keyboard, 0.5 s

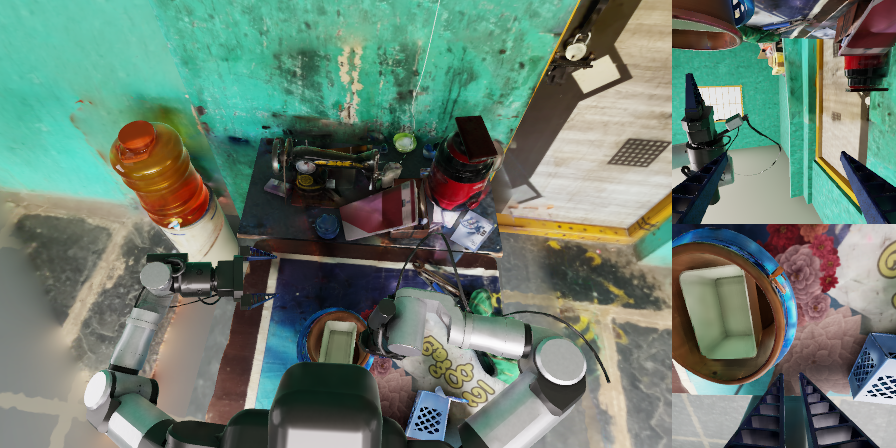R 90 1068 227, -15 99 5, 97 15 -18, 16. L -174 986 411, 96 24 13, -13 0 99, 103. Camera 1274, -1 87 50, 100 1 0

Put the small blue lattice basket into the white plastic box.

R> d58 f8 s16 k13 e3 j1 z11
